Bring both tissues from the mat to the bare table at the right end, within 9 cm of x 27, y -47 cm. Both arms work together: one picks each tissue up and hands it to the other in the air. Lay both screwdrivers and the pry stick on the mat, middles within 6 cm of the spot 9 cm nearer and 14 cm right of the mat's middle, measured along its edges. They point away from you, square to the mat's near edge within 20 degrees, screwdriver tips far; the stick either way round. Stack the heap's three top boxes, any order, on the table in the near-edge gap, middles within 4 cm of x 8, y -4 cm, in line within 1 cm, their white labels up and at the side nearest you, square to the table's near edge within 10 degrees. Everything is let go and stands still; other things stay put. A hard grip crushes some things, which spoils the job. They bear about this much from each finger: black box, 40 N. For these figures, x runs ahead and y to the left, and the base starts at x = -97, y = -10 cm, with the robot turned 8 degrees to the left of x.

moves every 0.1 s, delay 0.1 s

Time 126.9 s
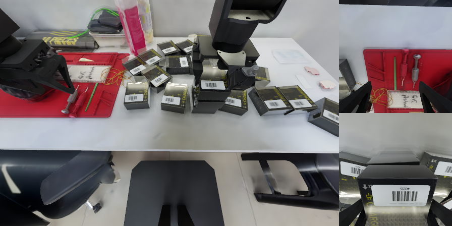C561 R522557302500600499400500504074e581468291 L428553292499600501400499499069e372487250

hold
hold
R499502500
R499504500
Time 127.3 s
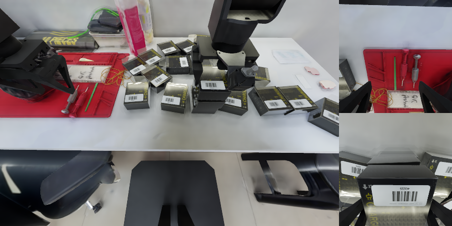C561 R522557302501600500400501503074e580468291 L428553292499600501400499499069e372487250

R500504500
R500503499e498498499
R500502499499500500515e497496498
R501500499500500499515
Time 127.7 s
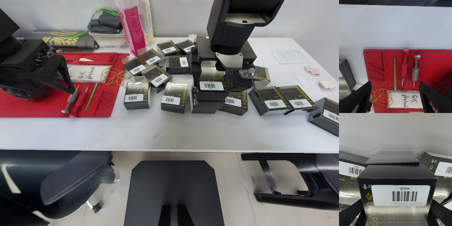C561 R522558302500600499400500504076e579468291 L428553292499600501400499499069e372487250

R500490500501500500510
R500482500
R499469497501500501513
R498460495502501502513e504472471
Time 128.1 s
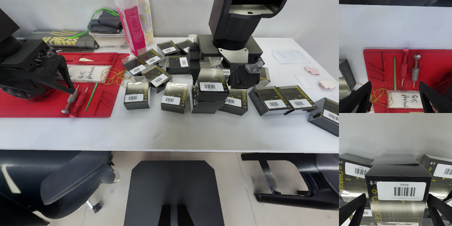C561 R523554300502600498400502503090e579464288 L428553292499600501400499499069e372487250

R498465493502501502508e502471470
R500474491
R502490493
R502498497
